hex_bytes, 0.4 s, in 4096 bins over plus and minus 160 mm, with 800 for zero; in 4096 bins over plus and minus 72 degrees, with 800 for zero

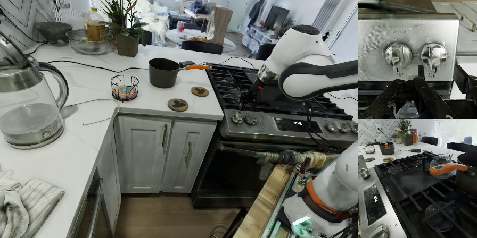R 352 385 610, -1 96 27, -100 1 -4, 42. Camera 472, 9 62 78, 99 -15 0

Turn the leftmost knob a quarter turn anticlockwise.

80080998280080080080D
